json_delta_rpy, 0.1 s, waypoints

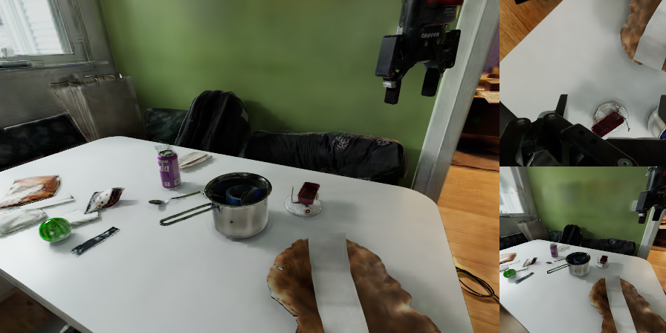R 409 75 342, -2 -5 -100, 30 95 -5, 87. Camera 242 575 434, 70 -57 -43, -64 -77 -3

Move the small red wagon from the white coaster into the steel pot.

{"arm": {"position": {"x": 62.9, "y": -10.0, "z": -31.2}, "rotation": {"roll": -0.2, "pitch": -0.5, "yaw": -5.9}}}
